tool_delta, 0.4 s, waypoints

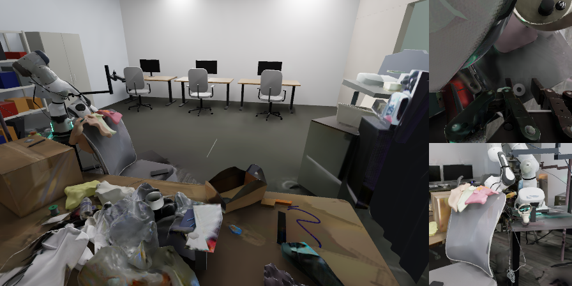R -1045 714 1817, -10 83 55, 98 -1 20, 30. Camera 867, 0 41 91, 100 0 0

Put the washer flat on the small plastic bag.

R495499508502500499501
